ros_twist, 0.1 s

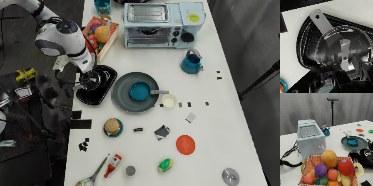R 470 86 111, 0 0 -100, 49 87 0, 30. Camera 519 -478 935, 17 42 -89, 93 -37 1

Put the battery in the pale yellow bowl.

twist: {linear: {x: 0.012, y: -0.037, z: 0.133}, angular: {x: -0.03, y: 0.01, z: 0.00}}
gripper: {position: 0.030}
